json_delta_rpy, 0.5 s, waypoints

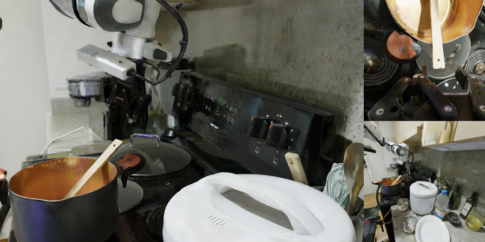R 486 416 277, -16 20 -97, -58 77 26, 50. Camera 369 -399 494, 31 92 -25, 95 -32 0

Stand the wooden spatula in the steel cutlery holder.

{"arm": {"position": {"x": -18.6, "y": 13.8, "z": -78.5}, "rotation": {"roll": -0.8, "pitch": 0.0, "yaw": 2.5}}}
